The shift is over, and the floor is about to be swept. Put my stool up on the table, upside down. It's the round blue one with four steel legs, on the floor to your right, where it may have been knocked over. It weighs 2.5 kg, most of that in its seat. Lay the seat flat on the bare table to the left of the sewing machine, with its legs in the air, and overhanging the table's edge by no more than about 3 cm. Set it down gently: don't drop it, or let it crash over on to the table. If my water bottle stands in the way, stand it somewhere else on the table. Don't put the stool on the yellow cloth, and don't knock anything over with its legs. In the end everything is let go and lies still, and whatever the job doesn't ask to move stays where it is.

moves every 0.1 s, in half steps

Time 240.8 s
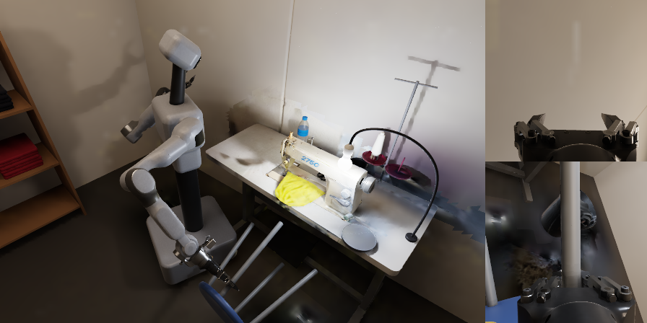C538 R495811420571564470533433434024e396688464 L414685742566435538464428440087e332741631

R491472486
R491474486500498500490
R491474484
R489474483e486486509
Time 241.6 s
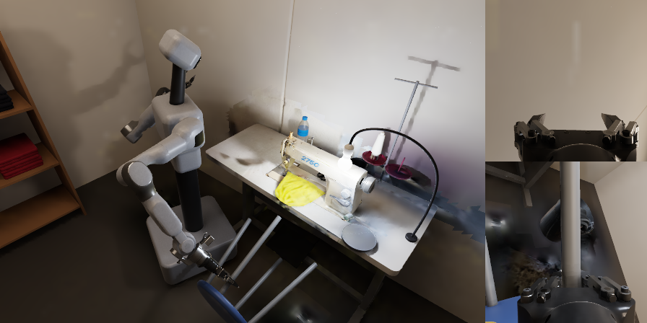C538 R495802419572564474535433435024e394681465 L414685742566435538464428440087e332741631

R487476483
R490476481
R490478481
R491478484500502498490
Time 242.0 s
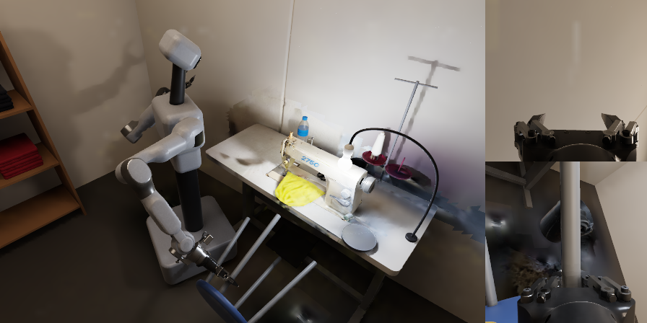C538 R495798418572564475536433435024e394677465 L414685742566435538464428440087e332741631

R489482485
R489482485500502500490
R487484483
R490486481
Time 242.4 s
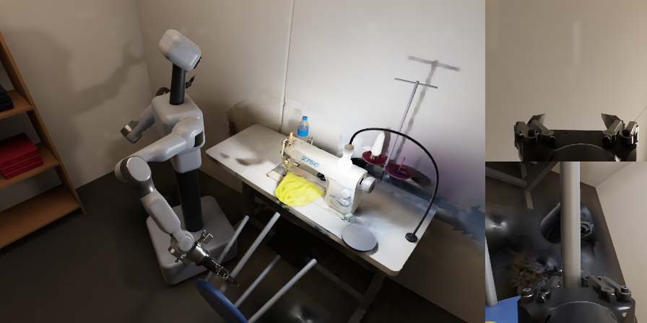C538 R495796418572564475537433435024e394676465 L414685742566435538464428440087e332741631

R489488483
R489488485
R489490485
R489492485
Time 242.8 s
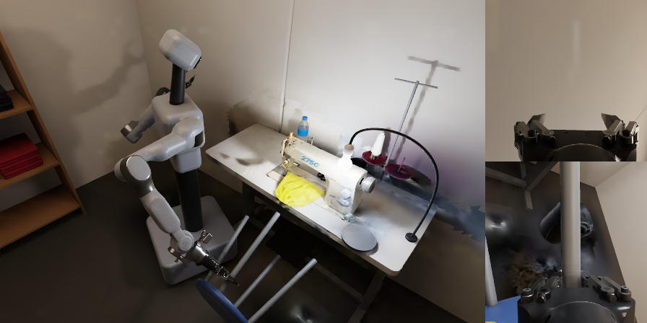C538 R495795417572564475537433435024e394675466 L414685742566435538464428440087e332741631

R489494485
R489494485
R489494485
R492496488
R492496488
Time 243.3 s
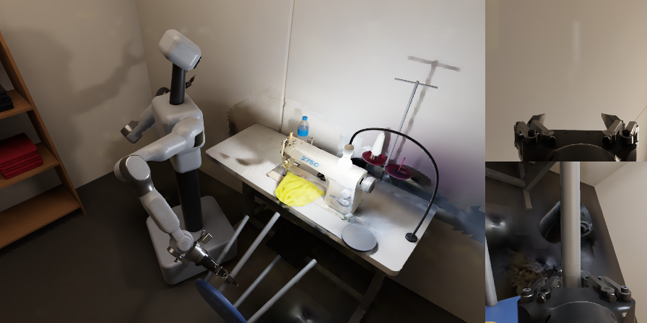C538 R494795417572564475536433435024e393675466 L414685742566435538464428440087e332741631

R494496490
R497498495
hold
hold
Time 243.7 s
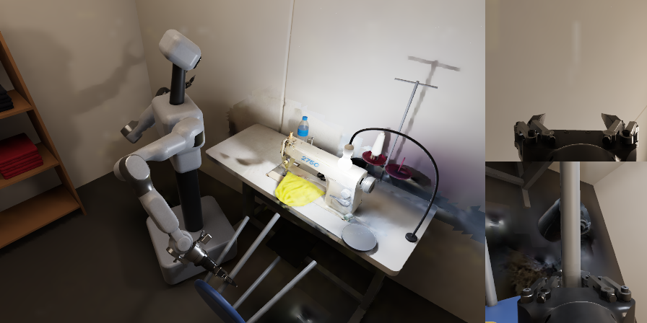C538 R494795416572564474536433435024e393675466 L414685742566435538464428440087e332741631

hold
R500498500500498500490
hold
R500496498
R498496498
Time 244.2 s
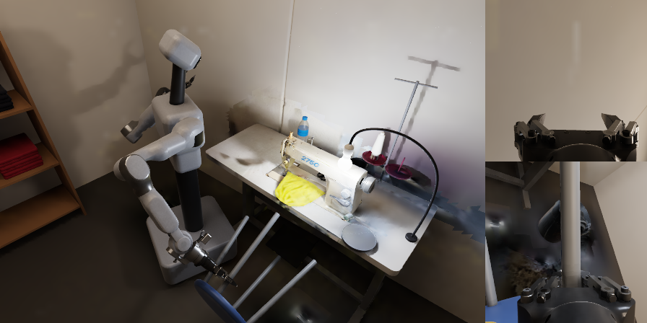C538 R494794416573564475536433435024e393674466 L414685742566435538464428440087e332741631

R498494498
R498494498
R500492500
R500490500500498500490
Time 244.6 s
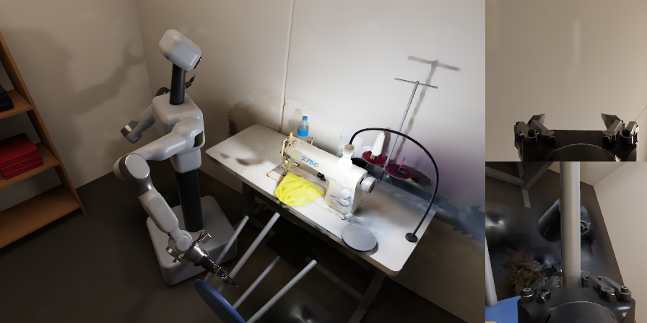C538 R493793415572564475537433435024e393673466 L414685742566435538464428440087e332741631

R500488500
R498488498
R498486498500498498490
R498484498
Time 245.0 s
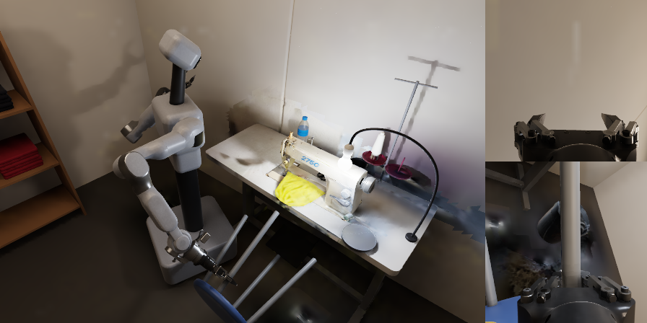C538 R494791415573564476537433436024e393672467 L414685742566435538464428440087e332741631

R498484498
R497482493500498500490
R497482495
R497480495500498500490
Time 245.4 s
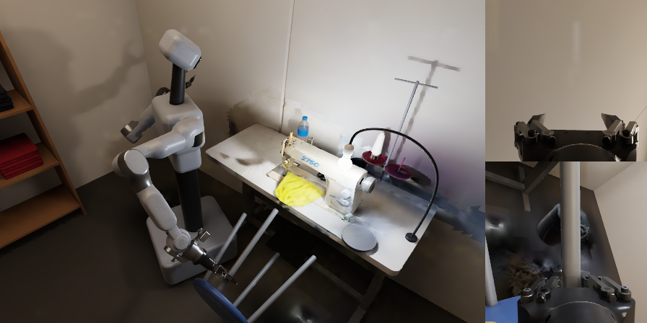C538 R494787414573564477538433436024e393669467 L414685742566435538464428440087e332741631

R497478493
R497478495500498500490
R497476495
R497476495500496500490
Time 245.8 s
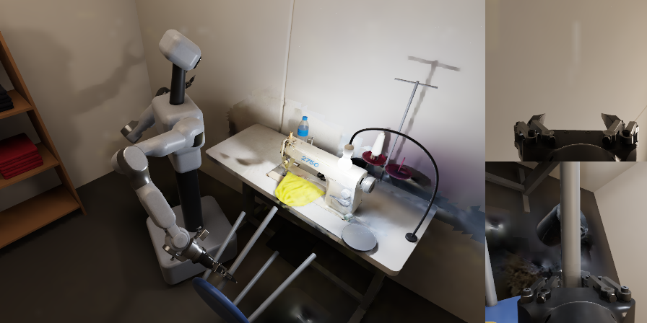C538 R493783414574564478539433437024e393666468 L414685742566435538464428440087e332741631

R497474493
R496474491
R494474490500498500490
R493474492
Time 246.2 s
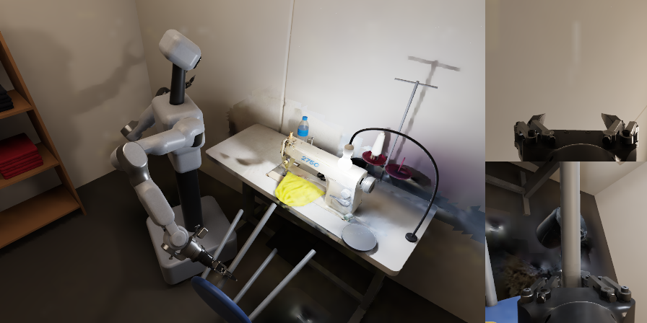C538 R493778413574564480541433438024e393662468 L414685742566435538464428440087e332741631

R495474493
R496474491500498500490
R496474491
R496474491
